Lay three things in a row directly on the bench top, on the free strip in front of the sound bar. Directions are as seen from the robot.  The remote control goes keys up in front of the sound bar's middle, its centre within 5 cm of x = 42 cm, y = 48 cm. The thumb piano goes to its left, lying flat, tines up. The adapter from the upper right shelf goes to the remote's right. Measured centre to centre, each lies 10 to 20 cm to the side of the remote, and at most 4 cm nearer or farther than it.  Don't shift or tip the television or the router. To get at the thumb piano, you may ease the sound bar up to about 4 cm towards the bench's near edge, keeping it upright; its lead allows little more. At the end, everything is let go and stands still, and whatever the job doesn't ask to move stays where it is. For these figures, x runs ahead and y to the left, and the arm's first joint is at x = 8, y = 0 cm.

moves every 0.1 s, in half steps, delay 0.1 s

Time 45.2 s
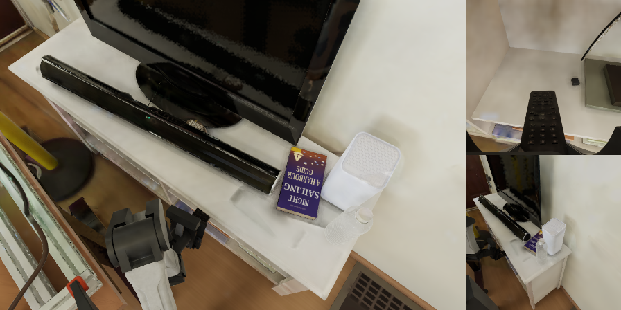C563 R475739313543550576587499451053

R523522488509540492490
R519528485507536492490
R517520480504528493490
R517516478502524492490
R517514480502524492490
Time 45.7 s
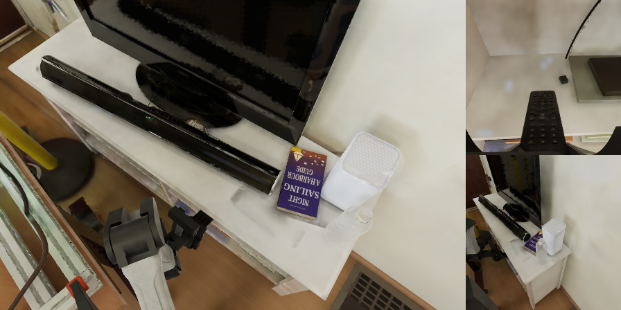C563 R477744313555545570579501438053

R513516485502522492490
R511514485502520492490
R510514482503520490490
R513516479501520490490
R510510480501516490490
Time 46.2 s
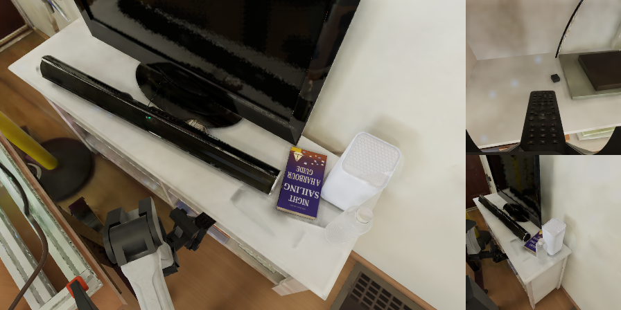C563 R478747313562543566572501431053

R510502480500512492490
R510496482500510494490
R507496485500506494490
R504496487500506494490
R504494489500506494490
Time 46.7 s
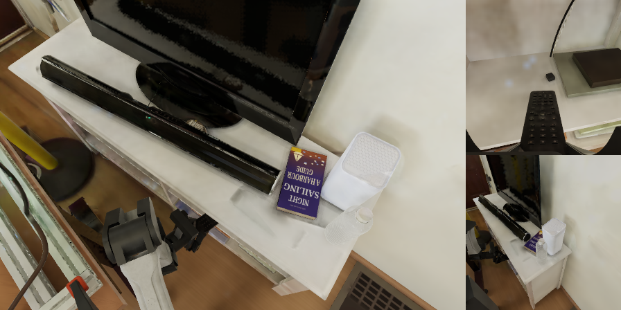C563 R479748312565542563569501428053

R504496489499504496490
R504496493
R503496499
hold
hold
